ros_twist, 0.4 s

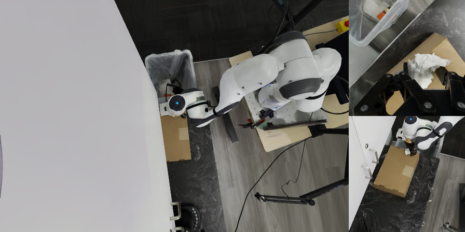R 594 -124 297, 0 -1 -100, -53 85 0, 53. Camera 647 -19 1367, -3 -8 -100, -94 35 0

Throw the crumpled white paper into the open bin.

twist: {linear: {x: 0.000, y: -0.001, z: 0.001}, angular: {x: 0.02, y: -0.01, z: 0.00}}
gripper: {position: 0.036}
